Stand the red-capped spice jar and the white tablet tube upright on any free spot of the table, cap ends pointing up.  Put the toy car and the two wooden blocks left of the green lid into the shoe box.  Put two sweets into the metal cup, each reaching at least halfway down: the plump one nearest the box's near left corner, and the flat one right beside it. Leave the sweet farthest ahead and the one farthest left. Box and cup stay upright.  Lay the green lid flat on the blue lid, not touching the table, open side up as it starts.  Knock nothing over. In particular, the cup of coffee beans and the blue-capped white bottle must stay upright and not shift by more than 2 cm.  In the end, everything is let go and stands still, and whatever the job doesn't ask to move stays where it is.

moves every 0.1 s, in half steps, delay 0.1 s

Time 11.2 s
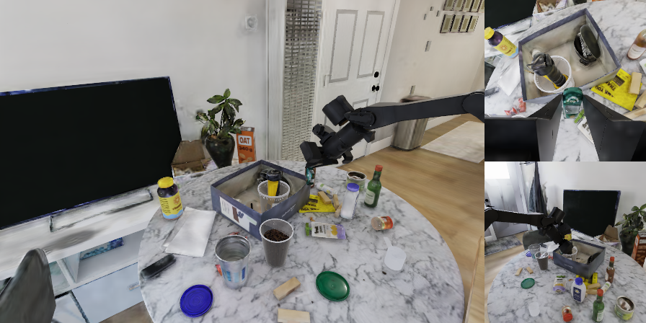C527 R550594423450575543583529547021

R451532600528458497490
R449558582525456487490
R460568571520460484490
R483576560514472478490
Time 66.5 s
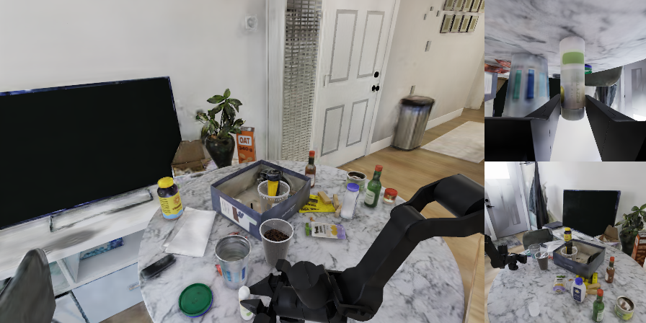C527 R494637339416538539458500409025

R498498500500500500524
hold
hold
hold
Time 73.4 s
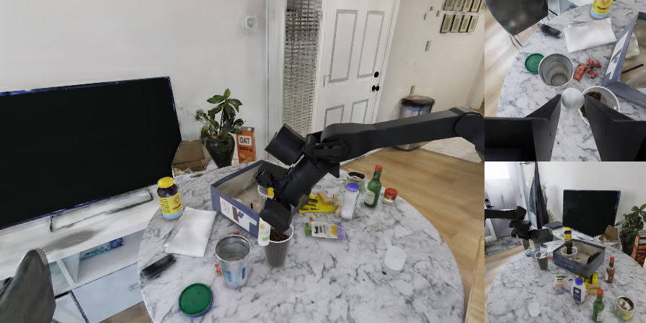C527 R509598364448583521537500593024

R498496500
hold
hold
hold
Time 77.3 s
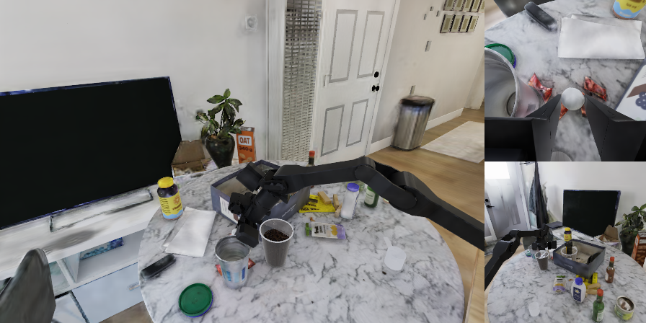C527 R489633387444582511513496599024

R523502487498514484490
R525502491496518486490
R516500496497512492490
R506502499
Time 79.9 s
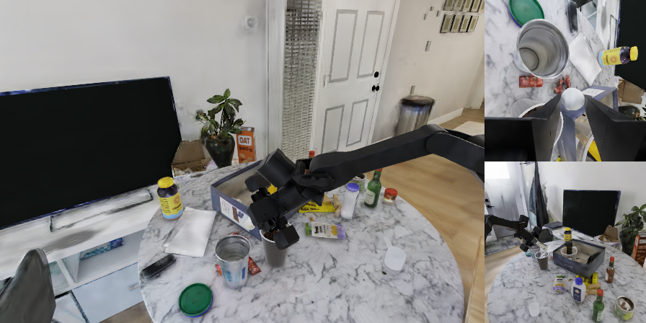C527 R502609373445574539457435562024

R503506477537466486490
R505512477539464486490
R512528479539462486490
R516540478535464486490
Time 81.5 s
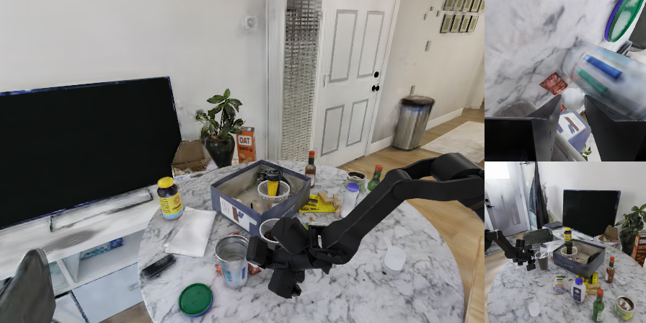C527 R502642367435562544427433486024

R494512505
R498502502
hold
hold
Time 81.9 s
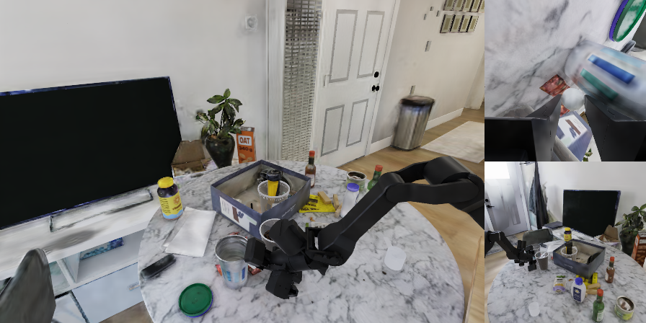C527 R501643368435562544427433486024

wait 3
R507500493496500500490
R512496484490502501490
R514492480486506502490
R512492479484508502490
R514492478488504497490
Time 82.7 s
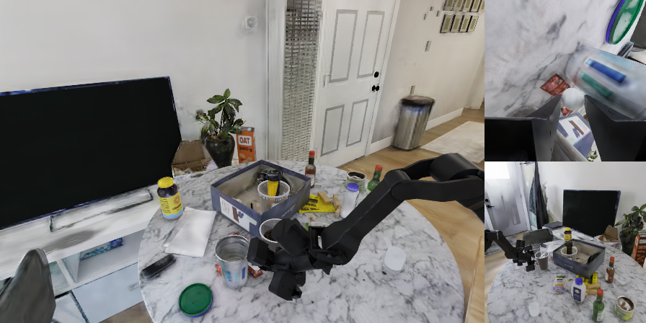C527 R503642365436565541427432492024

R516494480493498495490
R516496478493498495490
R513496476492502497490
R509494477486510500490
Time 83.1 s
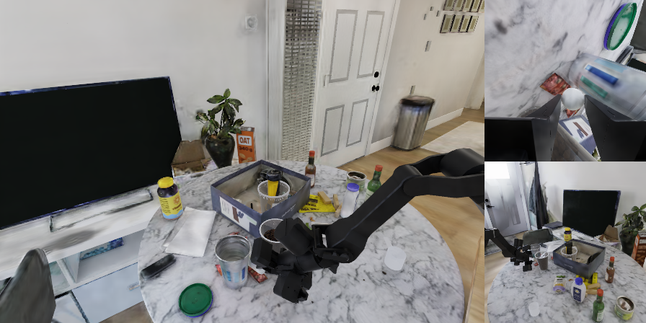C527 R506641361438569538425434497024

R507492477484516502490
R508494479486516504490
R507496477488512503490
R507500487492508501490
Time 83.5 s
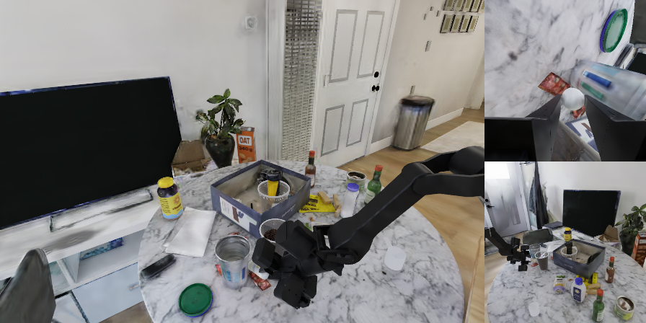C527 R508640356440571536426433510024

R504498498
R500498502
hold
hold
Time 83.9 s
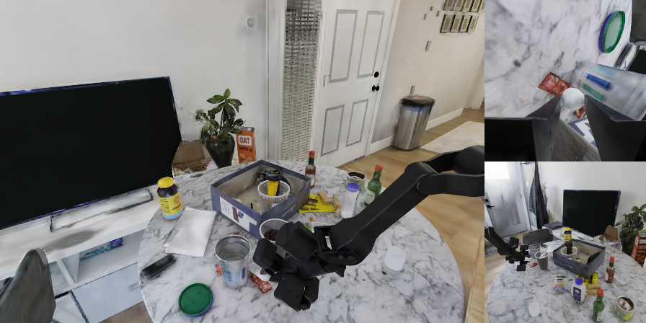C527 R509640355441572536427433513024

R501498490498502500490
R502496480494504501490
R503498471492506499490
R503496471492506499490
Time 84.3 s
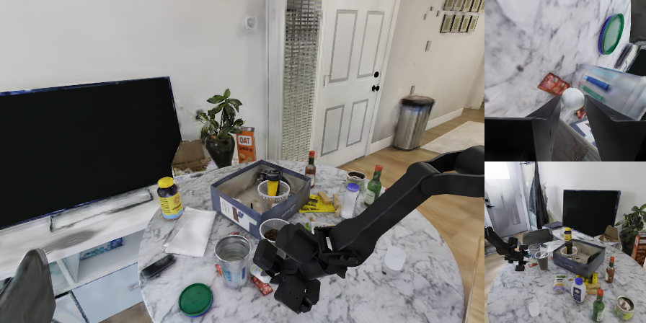C527 R509639353442573536427434516024

R503498471496504498490
R507500471
R507500471498502500490
R509500471
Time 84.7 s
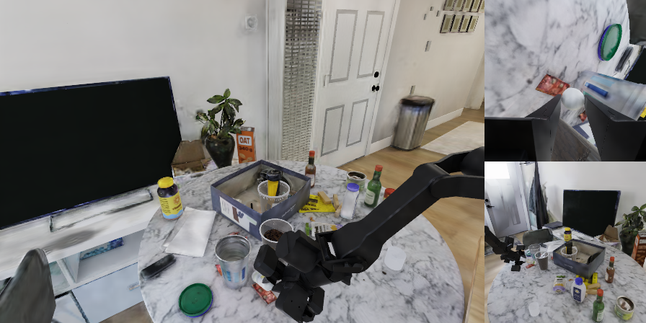C527 R510639347443574535427435520024

R509500471
R511500473498502500490
R511500473
R511500473
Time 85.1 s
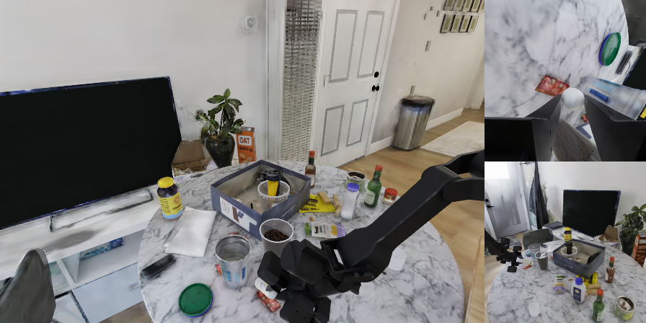C527 R512639341443575535428435522024

R511502475
R511502477
R508502485
R504500496
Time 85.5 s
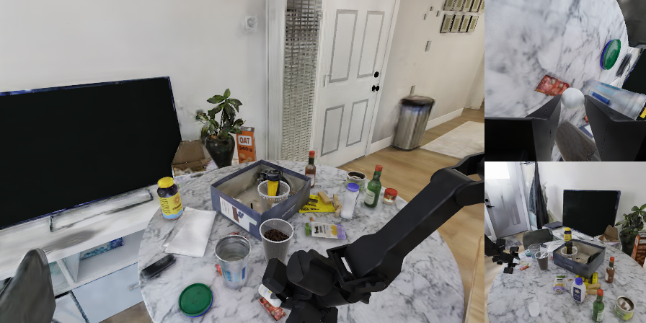C527 R514639336443575535427435522024

hold
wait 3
R498482500498502500490
R496464504496504500490
R488430517489520505490
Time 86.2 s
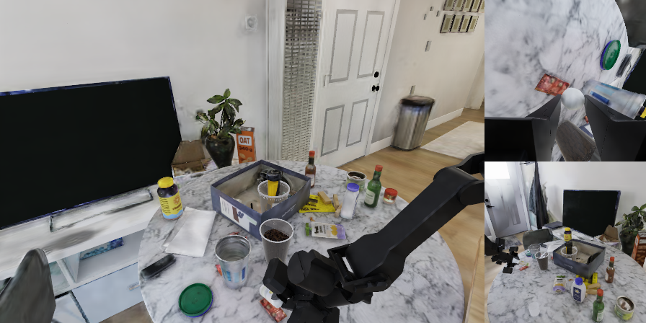C527 R514636337444575535428435523024

R481408530481536510490
R479396547474552515490
R480398557470558518490
R485412560470552520490
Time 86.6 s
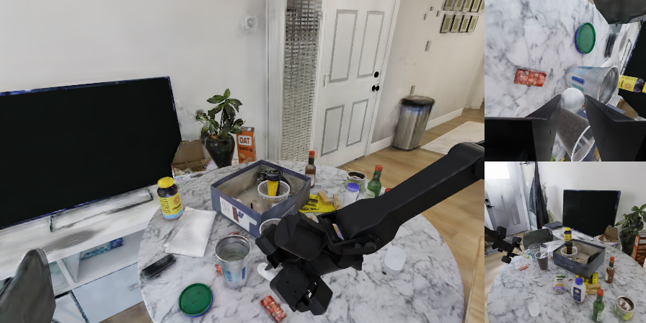C527 R510619343448577539442436550024

R487422560474544519490
R485440560476536519490
R481452559478532519490
R471474564478530519490
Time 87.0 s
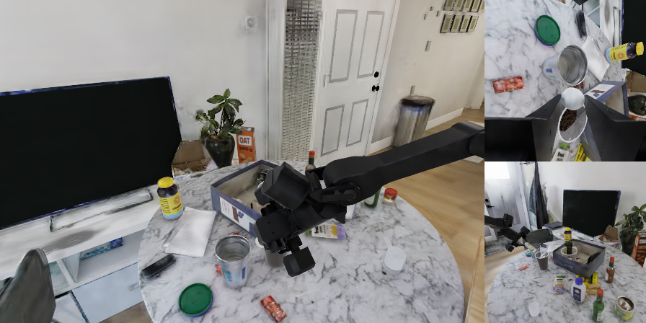C527 R506604357450577540472442577024

R464486569480530518490
R462502575480532518490
R464516575480532514490
R470538586476540515490
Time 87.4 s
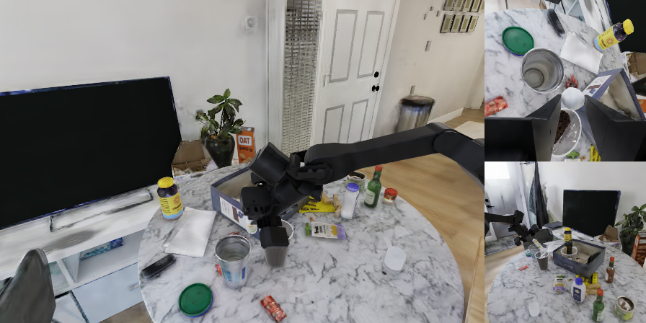C527 R500603370450577540494451587024

R475552597474546517490
R488568602474548517490
R497572599474548515490
R501566576481536510490
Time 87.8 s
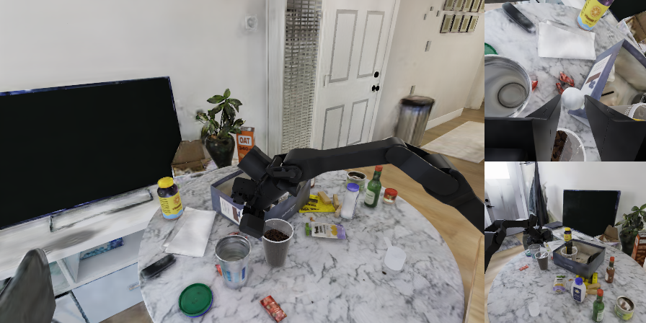C527 R496615389455579541527468591024

R500556554487526508490
R496542533493514505490
R495536525494510505490
R494528517
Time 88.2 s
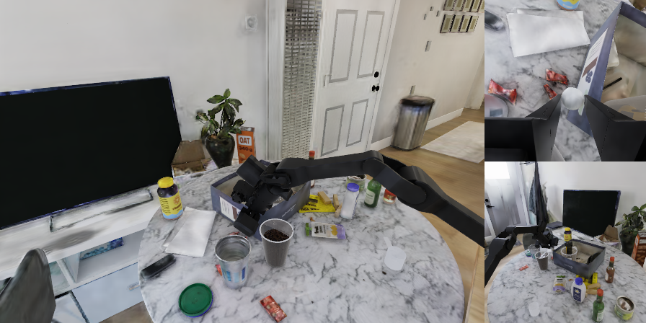C527 R496627400459581541544478587024

R493522511
R495512507
R496504502
hold
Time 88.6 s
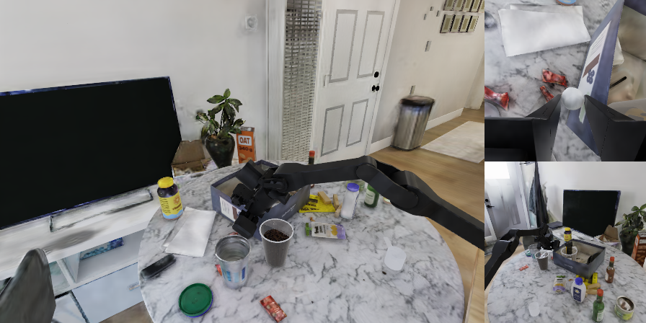C527 R495630402459581542545478587024

hold
hold
R488494487491502509490
R480490480482504518490
R474494469480496516490
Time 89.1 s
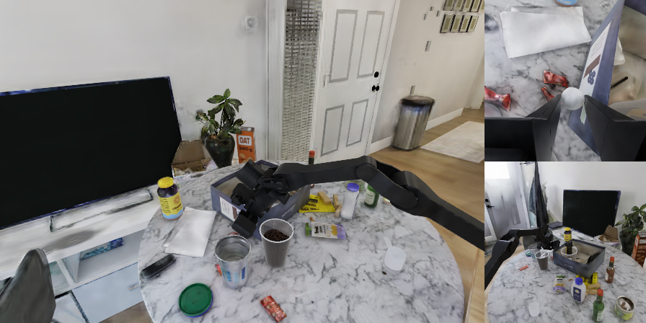C527 R494630400455581538547486587024

R476498463485488510490
R483500460488486503490
R491502461488488501490
R497502478494494499490
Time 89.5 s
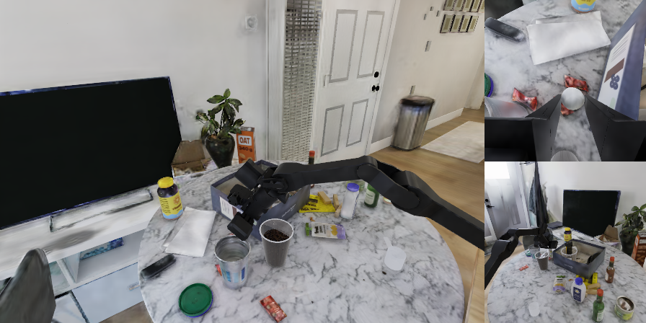C527 R490629393449582527542496591024

R499498494
hold
hold
hold
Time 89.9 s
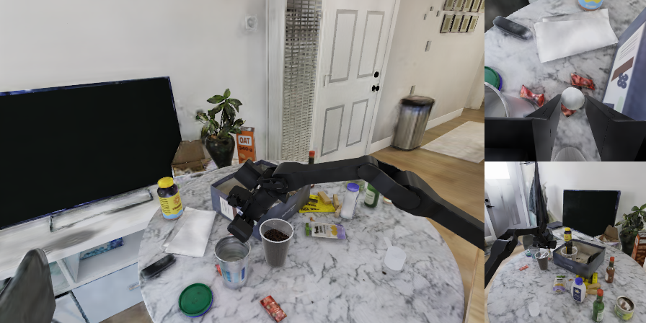C527 R490629391449582525540497591024

R507502487499494494490
R515502476501488488490
R521500469498484484490
R520500465498484484490
R518500468496488486490
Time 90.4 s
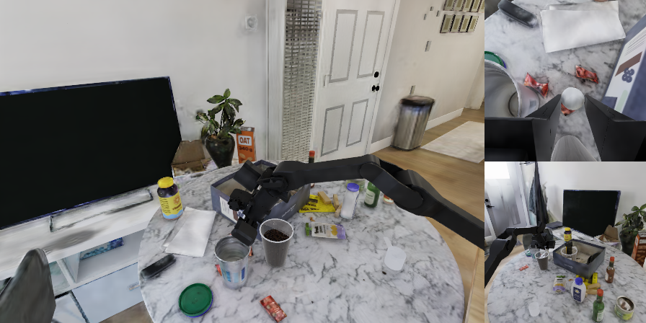C527 R493630387454586521533495594024

R517500472495494489490
R510500485495498493490
R503498494
hold
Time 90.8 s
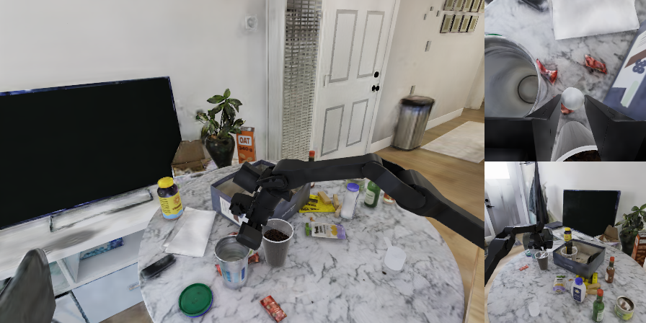C527 R496630382459590517528495596024

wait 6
R506498495508486499490
R511502487514470496490
R514504480521464492490
R513502476523464491490
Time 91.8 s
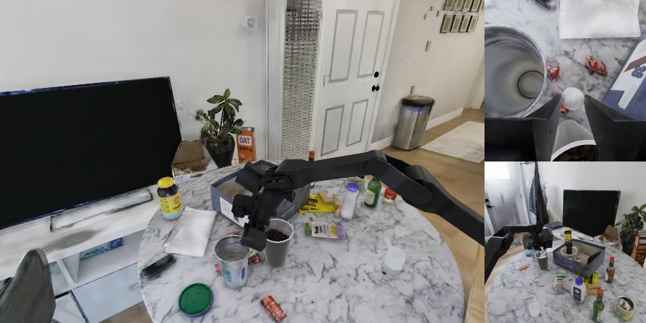C527 R497629381458589517516489598024

R511502475523468491490
R511504475523472491490
R511504475523474489490
R511506471525474489490
